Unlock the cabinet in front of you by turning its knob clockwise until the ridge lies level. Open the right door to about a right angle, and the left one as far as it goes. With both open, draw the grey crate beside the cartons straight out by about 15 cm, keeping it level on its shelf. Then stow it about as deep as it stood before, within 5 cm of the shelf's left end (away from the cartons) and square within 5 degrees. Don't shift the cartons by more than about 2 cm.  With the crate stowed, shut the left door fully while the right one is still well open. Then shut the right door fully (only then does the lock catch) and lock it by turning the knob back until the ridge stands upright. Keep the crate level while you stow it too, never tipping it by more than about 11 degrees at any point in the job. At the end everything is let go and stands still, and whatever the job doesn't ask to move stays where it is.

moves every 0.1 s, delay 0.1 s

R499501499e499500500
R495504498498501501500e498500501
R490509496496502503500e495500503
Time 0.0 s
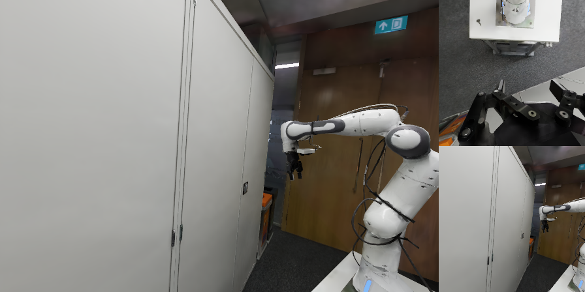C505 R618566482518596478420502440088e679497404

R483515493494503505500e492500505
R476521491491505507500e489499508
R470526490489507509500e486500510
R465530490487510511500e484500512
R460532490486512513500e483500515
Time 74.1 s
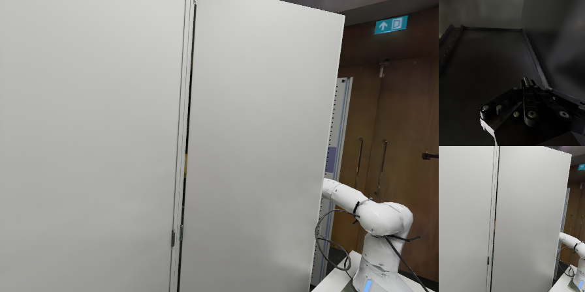C505 R497654543401515504515599501002e634580478

R552491470520486499507
R552493466524486499500
R552493464526485500508
R552492464527485501500
R552491465527485501509
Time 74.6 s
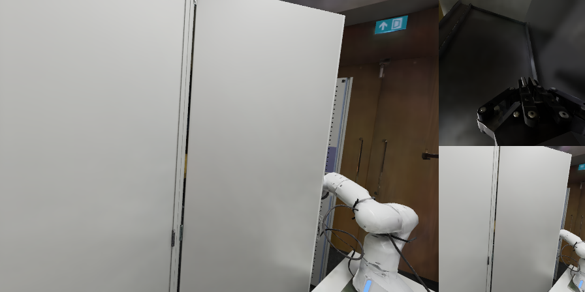C505 R512654539402518496516595527013e646569484

R553490466527486502505
R552490466528486502509
R552489466528486502505
R552489466528486502508
R551488466528486502505
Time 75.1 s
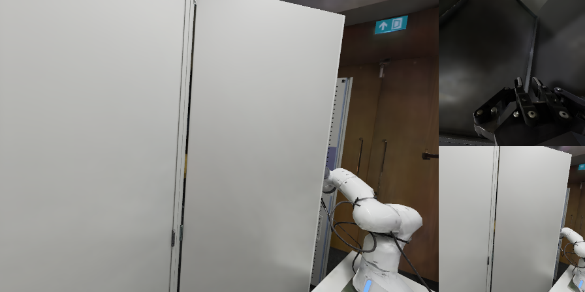C505 R527655532403521489510580559025e656560486

R548488465528487503508
R546488464528487503505
R540489461528488504500
R534490459528488505500
R528490457528489506500
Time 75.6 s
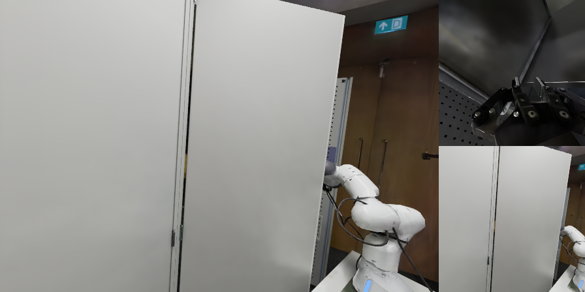C505 R541656524405525484501556583034e664552485

R523489456528489506500
R519488458527491507500
R516487462524493507500
R514487468521495506500
R513488474518497505500
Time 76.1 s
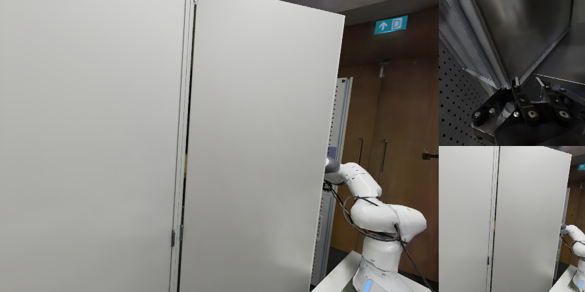C505 R547657511406526480487526596034e668548484

R511488478515498504500
R510488482513498503500
R509488483511499503500
R508488485511499502500
R508489485510499502500
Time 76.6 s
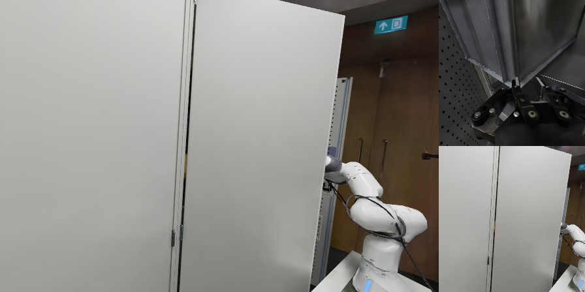C505 R549658506406526480482510598034e670546484

R507489486509499502500
R507488488507500502500
R506488491505501502500
R505488493504501501500
R505488494503501501500
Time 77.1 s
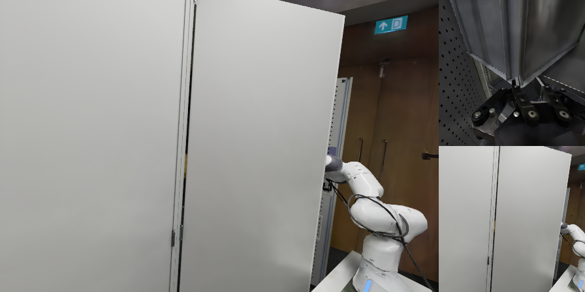C505 R550658503406527480480503598034e671545483

R504488495502502501500
R504488494
R504490495
R503493496
R502496498
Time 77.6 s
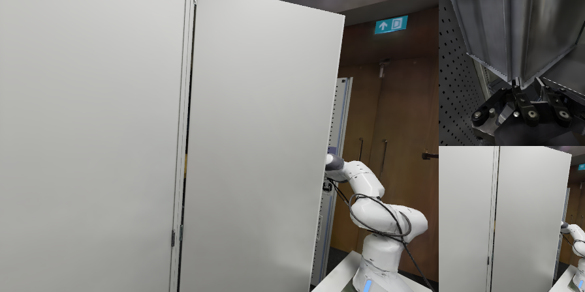C505 R551656502405526481481501598034e672543483

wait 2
R498501501
R498501502
R498501502
R498501502
R498501502
R498501502
R498501502
R498501502
R498501501
R498501501
R498502500
R498502500
R499502500
hold
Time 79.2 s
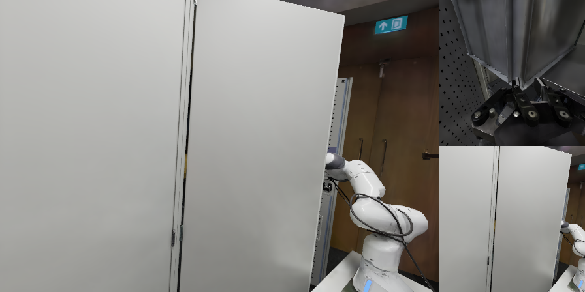C505 R551655502405526482481500598034e672541482

hold
hold
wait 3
R497500498
R494500497
R492500497
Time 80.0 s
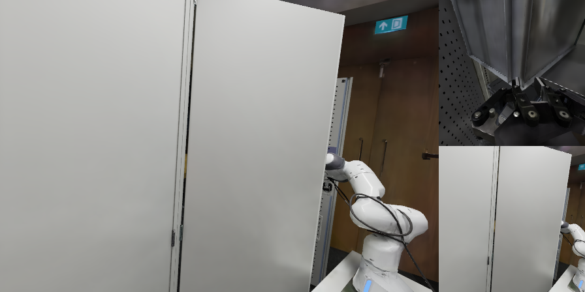C505 R551655502405526482481501598034e672542482

R491500497
R491501498
R491501499
R491501499
R491501499
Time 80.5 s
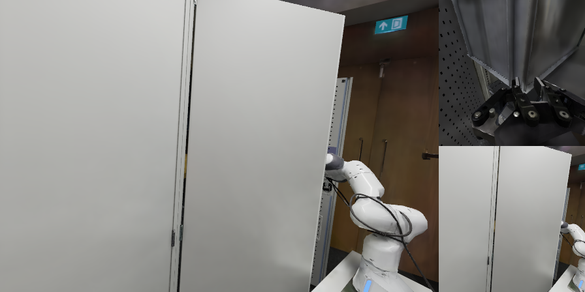C505 R548654500405526481480501598034e670543482

R492502499
R491502499
R491502499
R491502500
R491502499
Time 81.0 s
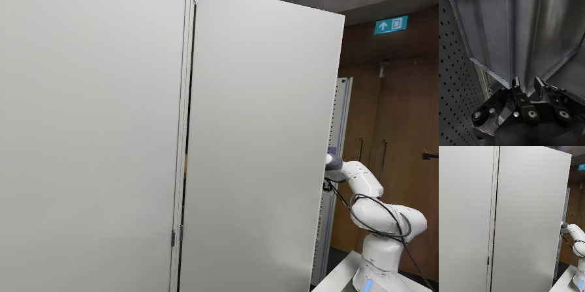C505 R545654499405526481480501598034e668543483

R491502499
R491502499
R491502500
R491501500
R491501500
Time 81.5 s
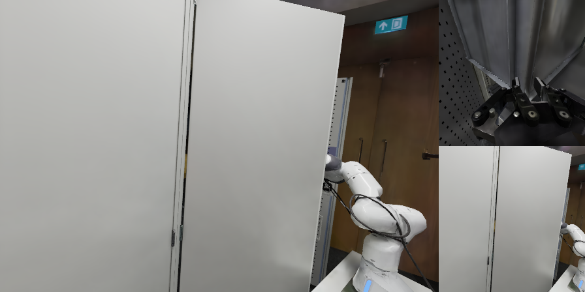C505 R541654498405526481480501598034e666544483

R491501500
R491502500
R491502500
R491502500
R491502500
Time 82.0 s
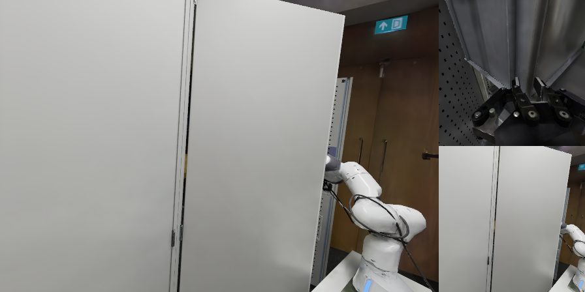C505 R538654498405526481480501598034e665545483

R493502501
R493502501
R492502500
R490502499
R489502497
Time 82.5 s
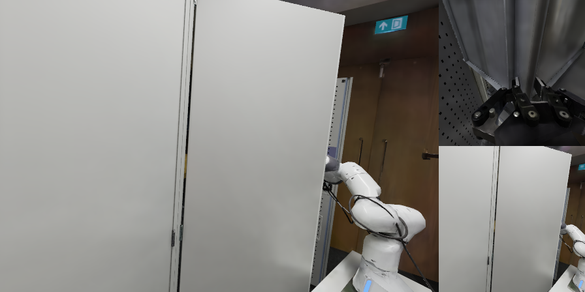C505 R536654498405526481481501598034e663546483

R487502496
R485501496
R482501495
R481501495
R480501495
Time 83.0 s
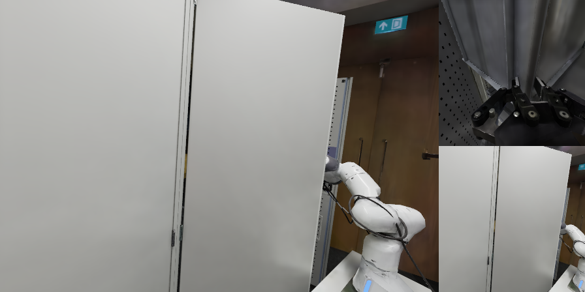C505 R535655498405527481481501598034e662546483

R500500500
R500500500
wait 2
R500500501
R496501501
R492502502
R488502502
R483502503
R479502505
R475502506
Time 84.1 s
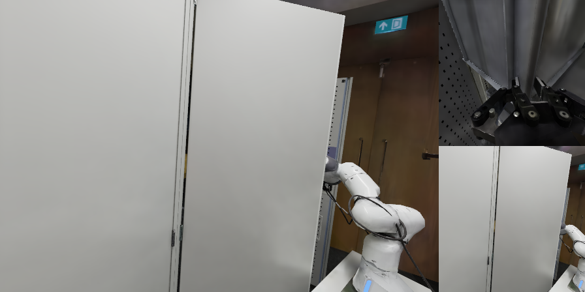C505 R533655497405527481481501598034e661547483

R471503506
R468503507
R467503507
R464503507e476517499
R456504509
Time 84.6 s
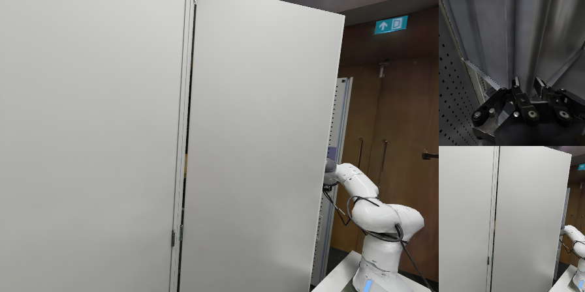C505 R528654499405526482481500598034e658549483

R453504508
R456504508
R458505508
R462504508
R473505507
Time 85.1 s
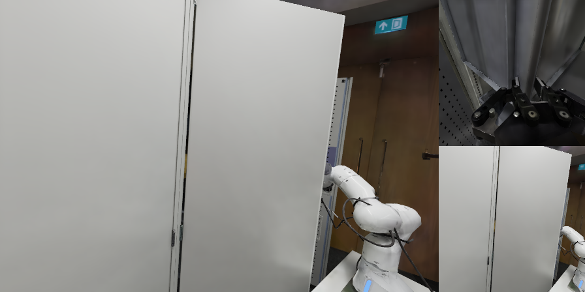C505 R515654501405525482481499598034e650554483

R474505507
R475505506
R474505506
R479505505
R479506504
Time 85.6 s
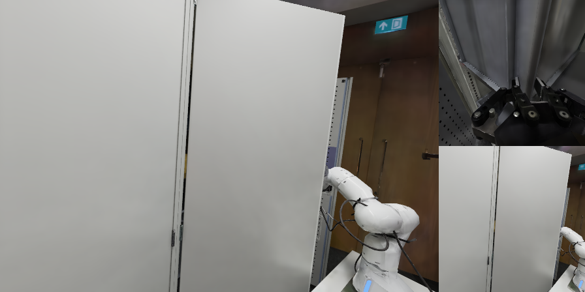C505 R508654502405525482482500598034e646558482

R480505503
R480505502
R479506502
R480506502
R481506501
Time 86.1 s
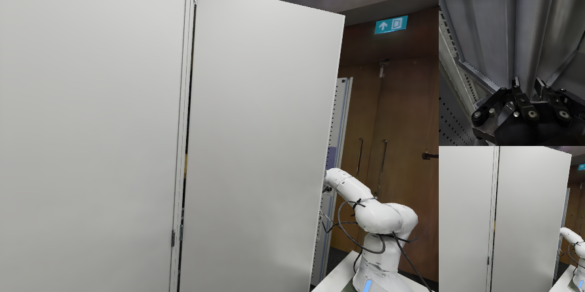C505 R504654503405525483482500598034e642560481

R484505501
R486505500
R487505500
R489505500
R500500500500500500500
hold
R501500500
R502499500
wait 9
R516499502497499499500
R531499505494499499500
R545499507491498499500
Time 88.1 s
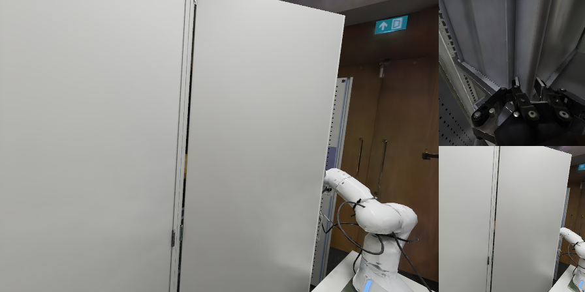C505 R504655504405525483482500598034e642560481

R555496504488497498500
R559492500486495497500
R560490495485494496500
R559489489484493495494
R559488485484493494494
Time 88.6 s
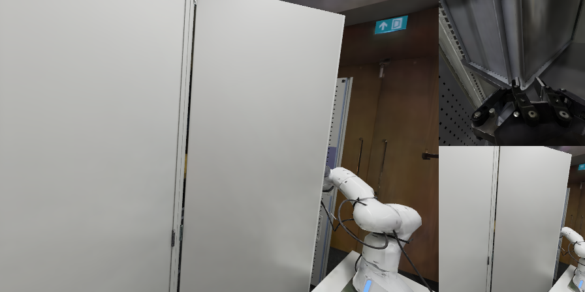C505 R520656509405522480483514598033e653557484

R559488483483493493500
R560488482483493493500
R561488482483493493500
R561488483483493493500
R561488483483493493493
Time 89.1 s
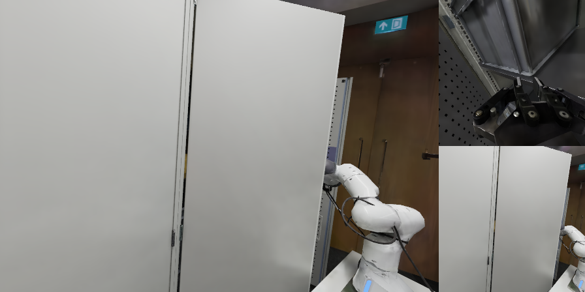C505 R537654507406521472480533592028e663550484

R561488484483493493493
R560488484483493493495
R560488484483493493500
R560488484482494493500
R559488484482494493500
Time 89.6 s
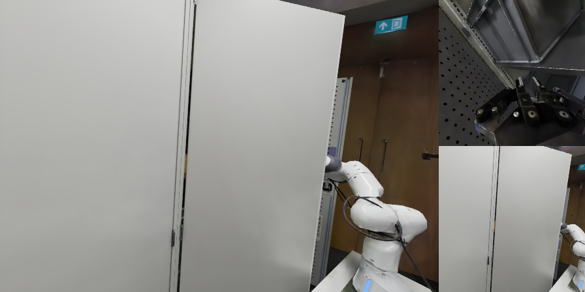C505 R556652504409518464477551583021e671544483

R559488484483494493494
R559488484483493493494
R558488485483493493495
R557487483483493493500
R557487481483493493500
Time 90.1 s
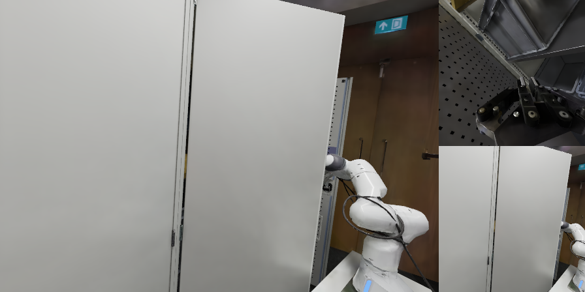C505 R575651502411514456476567570015e679541482

R555487480483493493500e520484490
R554486476483493492494
R553485473484492491494
R550485471485492491500
R548484467485490490500
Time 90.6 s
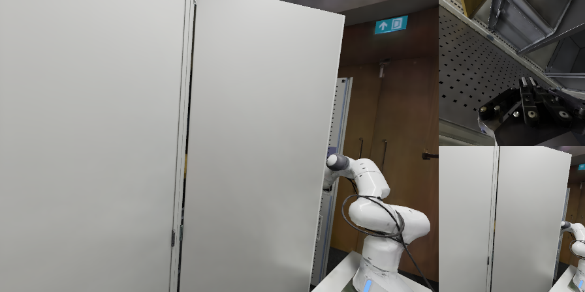C505 R592649496414509449477581554008e686539480

R547483463486490490500
R546483461486489490500
R546482459487489490495
R546482459487489489495
R546482459487490489500
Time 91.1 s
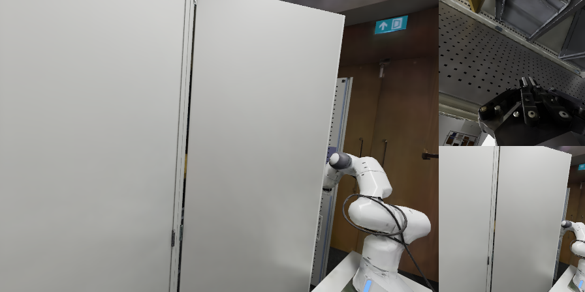C505 R606646485420506440478590538005e689535477

R546482458487490489500
R545483457487490490500
R543484457488490490500
R541485455489491490490
R539486453489491490497
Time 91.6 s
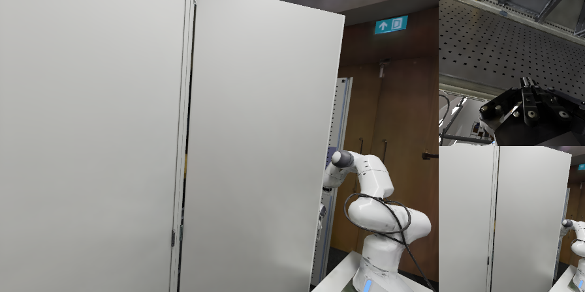C505 R619643472428503431483596522003e690531474

R537486453490491490498
R536487452491491490500
R534488451492492490500e504480483
R533489451492492491500e504480483
R532489450493492491500
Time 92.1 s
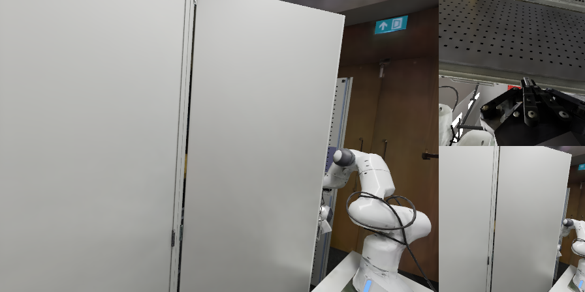C505 R629642456434500425490599509000e691528472

R531491449493493491500
R529493451494493490500
R516494451496494491500
R504495451498495492500
R499496458500496494500
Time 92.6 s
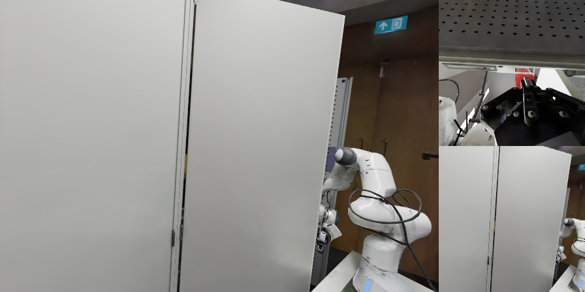C505 R635640440439496421495600499000e691526470

R490496458501496494500
R483496459502497495500
R481496463502498496500
R482496472503499497500
R485497483503500497500
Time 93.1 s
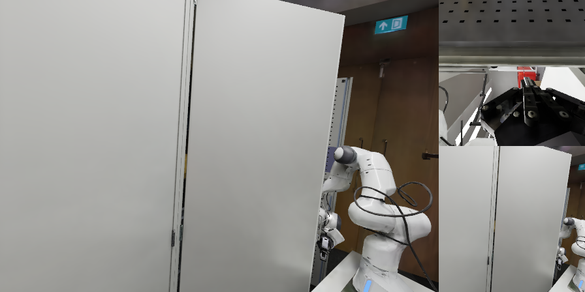C505 R629640426441496419498600497000e689524469

R487497507504501498500
R489498526504502498500
R493498530503502498500
R491497538502503498500
R489494542500504498500
